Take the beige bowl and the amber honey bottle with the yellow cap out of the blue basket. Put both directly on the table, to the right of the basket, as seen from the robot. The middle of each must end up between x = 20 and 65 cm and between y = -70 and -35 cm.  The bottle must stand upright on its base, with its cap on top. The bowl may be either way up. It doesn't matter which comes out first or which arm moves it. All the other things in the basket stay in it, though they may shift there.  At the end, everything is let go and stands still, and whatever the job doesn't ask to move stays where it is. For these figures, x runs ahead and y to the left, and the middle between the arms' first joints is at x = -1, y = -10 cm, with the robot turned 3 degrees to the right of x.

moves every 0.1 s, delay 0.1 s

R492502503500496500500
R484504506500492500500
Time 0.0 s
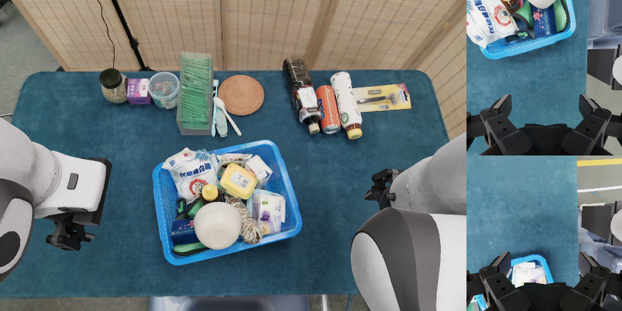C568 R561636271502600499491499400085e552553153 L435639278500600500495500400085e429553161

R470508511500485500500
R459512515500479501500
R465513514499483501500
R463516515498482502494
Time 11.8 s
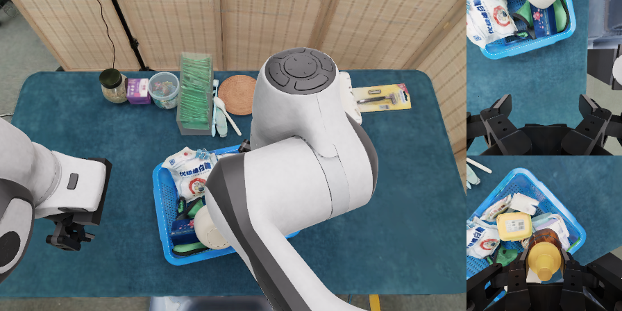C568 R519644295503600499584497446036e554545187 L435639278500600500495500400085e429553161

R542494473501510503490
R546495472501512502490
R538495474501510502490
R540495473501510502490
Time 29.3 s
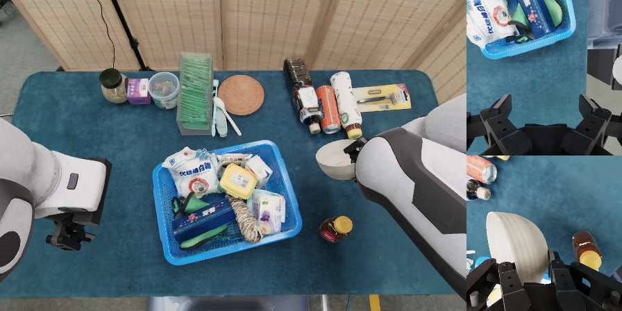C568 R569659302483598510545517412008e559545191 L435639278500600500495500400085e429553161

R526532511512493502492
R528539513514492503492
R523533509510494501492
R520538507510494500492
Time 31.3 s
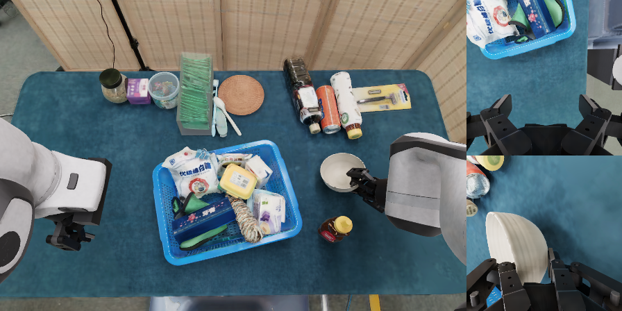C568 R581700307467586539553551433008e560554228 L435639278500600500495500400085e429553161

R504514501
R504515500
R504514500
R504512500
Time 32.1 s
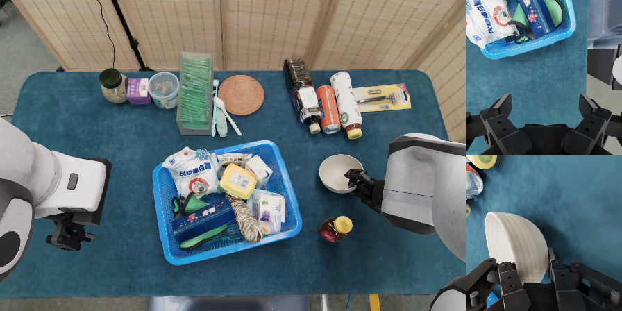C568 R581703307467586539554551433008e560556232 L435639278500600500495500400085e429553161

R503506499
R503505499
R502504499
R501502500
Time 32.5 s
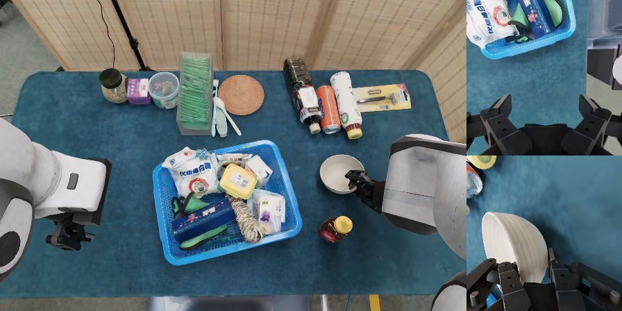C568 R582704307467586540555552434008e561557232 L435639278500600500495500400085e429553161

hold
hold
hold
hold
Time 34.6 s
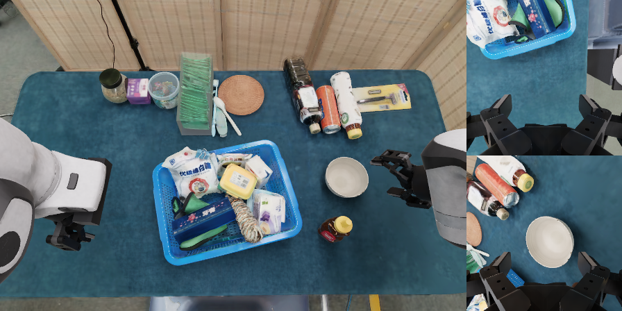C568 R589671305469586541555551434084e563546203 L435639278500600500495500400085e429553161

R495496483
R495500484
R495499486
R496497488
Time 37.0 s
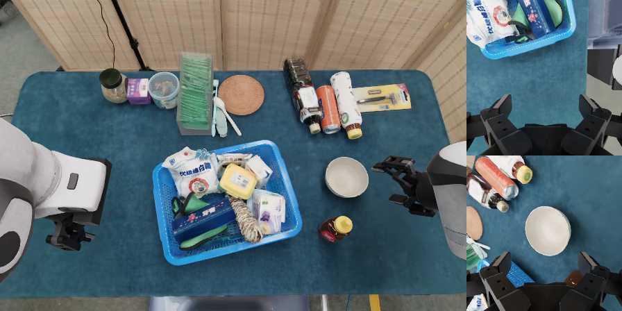C568 R587669301467586539555551434085e563545196 L435639278500600500495500400085e429553161

hold
hold
hold
hold
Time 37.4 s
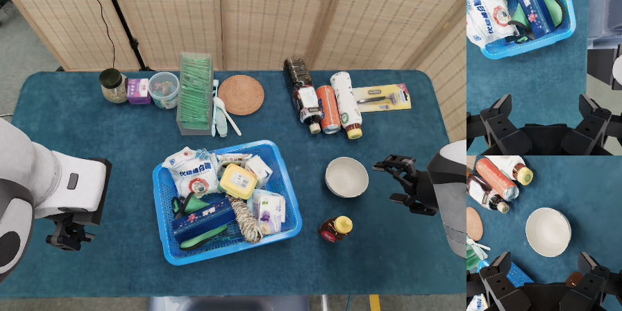C568 R587669301467586539555551434085e563545196 L435639278500600500495500400085e429553161

hold
hold
hold
hold
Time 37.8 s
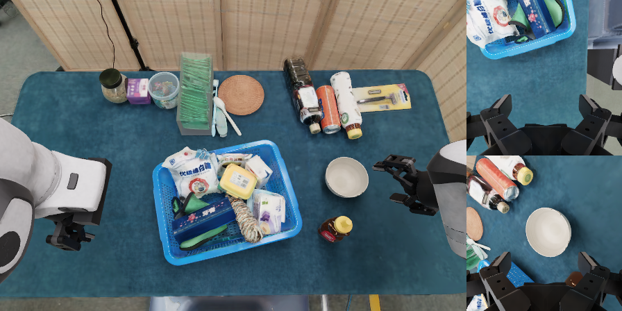C568 R587669301467586539555551434085e563545196 L435639278500600500495500400085e429553161

hold
hold
hold
hold
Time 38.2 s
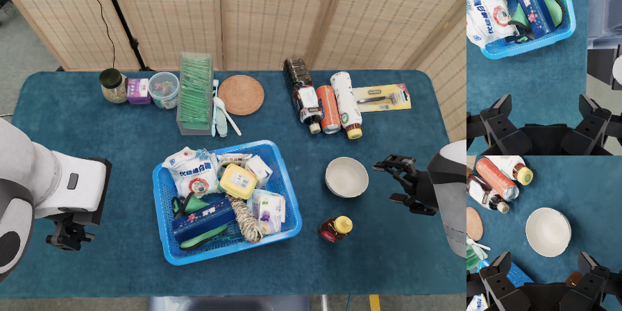C568 R587669301467586539555551434085e563545196 L435639278500600500495500400085e429553161

hold
hold
hold
hold
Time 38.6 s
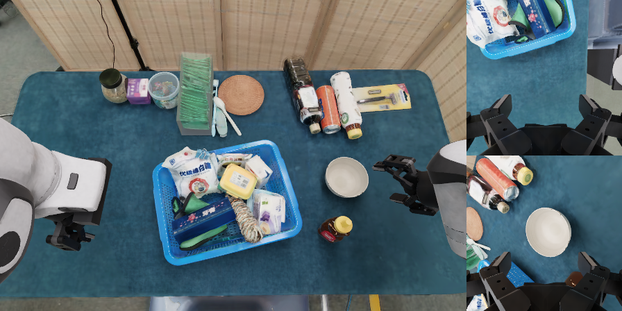C568 R587669301467586539555551434085e563545196 L435639278500600500495500400085e429553161

done
